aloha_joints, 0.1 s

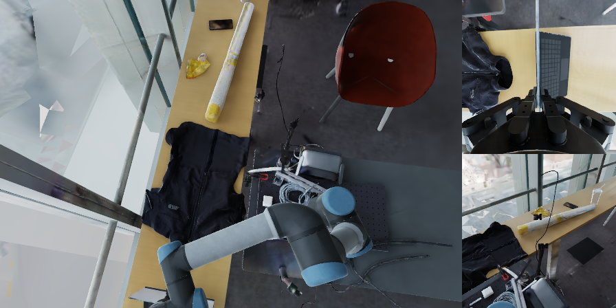R joints -150 -54 64 -98 -93 211, 568 473 317, 0 -6 -100, 0 100 -6, 5. Camera 379 297 1513, 6 -33 -94, -99 -17 0
[-2.611, -0.943, 1.109, -1.708, -1.623, 3.677, 0.06]

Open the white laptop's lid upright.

[-2.660, -0.976, 1.282, -1.860, -1.594, 3.625, 0.00]
